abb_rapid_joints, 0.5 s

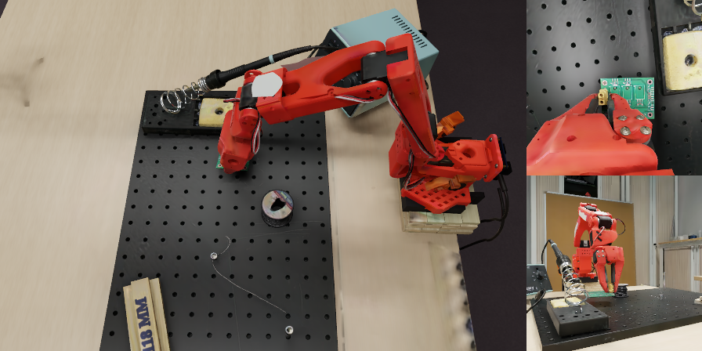R joints 2 26 1 49 -94, 264 -19 36, 24 -2 -97, -13 -99 -2, 9. Camera 192 279 573, 4 -45 -89, -100 -6 -2
MoveAbsJ [1.7,26.2,1.4,48.7,-93.7], vmax, fine, tool0;
g_MoveTo 8.7;

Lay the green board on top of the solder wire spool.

MoveAbsJ [-2.6,14.0,11.0,51.0,-93.5], vmax, fine, tool0;
g_MoveTo 0.0;
